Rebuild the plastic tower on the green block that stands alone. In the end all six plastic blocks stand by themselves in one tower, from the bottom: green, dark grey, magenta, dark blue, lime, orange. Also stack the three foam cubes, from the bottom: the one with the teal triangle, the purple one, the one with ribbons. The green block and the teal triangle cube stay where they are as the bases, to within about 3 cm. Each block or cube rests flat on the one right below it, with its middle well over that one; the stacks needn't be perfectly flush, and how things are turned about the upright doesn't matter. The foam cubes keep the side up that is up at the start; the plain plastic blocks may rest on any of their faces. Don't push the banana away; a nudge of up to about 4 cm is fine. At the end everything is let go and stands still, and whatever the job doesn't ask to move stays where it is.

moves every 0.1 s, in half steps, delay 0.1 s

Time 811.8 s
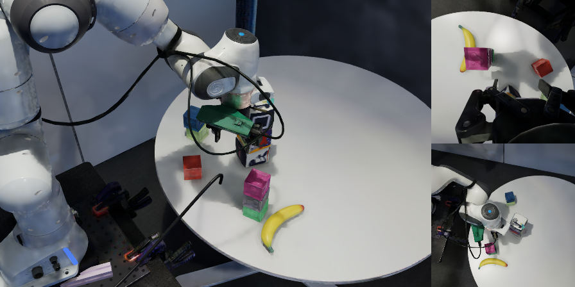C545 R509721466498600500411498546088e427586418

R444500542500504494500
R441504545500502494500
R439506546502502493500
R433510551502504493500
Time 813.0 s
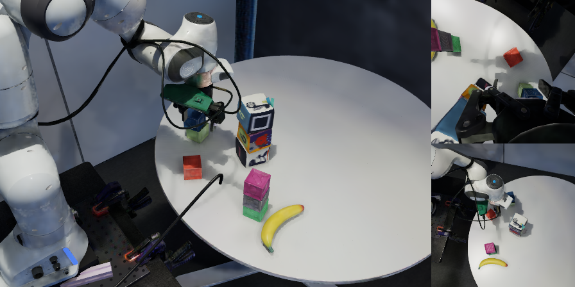C545 R486725491498600500411498546088e424586424

R496520571
R497524575
R498526579
R497528591
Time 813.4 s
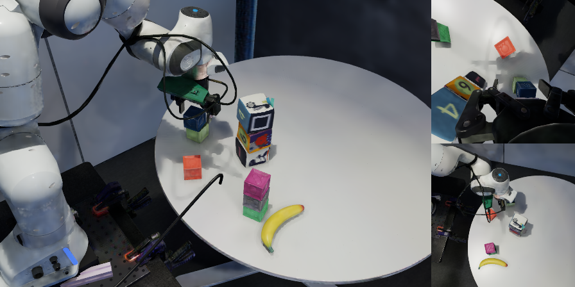C545 R484727502498600500411498546088e427589429

R498524574
R499530571
R502532562
R504532558
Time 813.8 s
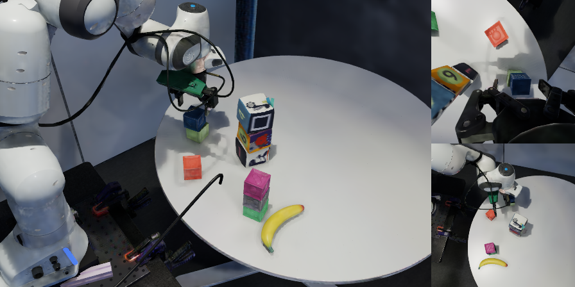C545 R482730513498600501411498546088e431592435

R503530551
R503524540
R505524527
R506524519
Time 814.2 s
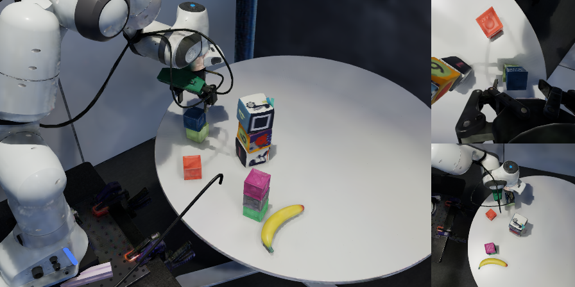C545 R481733521498600502411497546088e434596439

R506524513496500496500
R505522512498500494500
R505522512498502494500
R506522513498502494500
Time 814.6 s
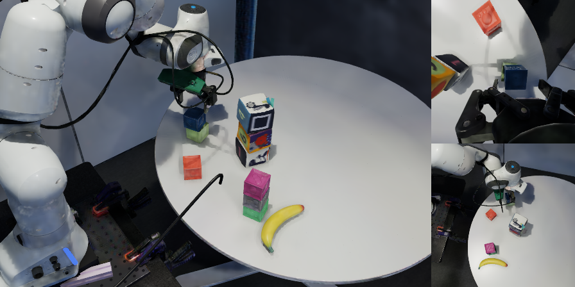C545 R481736523498600501411497546088e436598441

R508522512498502494500
R508518509498502494500
R508512506499502493500
R508508503499500493500
